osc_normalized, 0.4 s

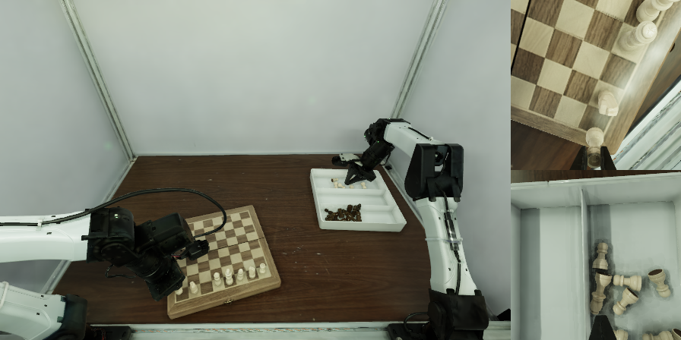R 486 -336 57, 0 46 -89, 100 -8 -5, 0. L 100 195 86, 14 -18 -97, -79 -61 0, 12. Camera -177 6 656, 78 0 -63, -1 -100 -1

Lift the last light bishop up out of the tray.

[0.009, 0.026, -0.081, 0.001, 0.004, -0.004, 1.00, 0.000, 0.002, -0.063, 0.000, 0.000, 0.000, 1.00]
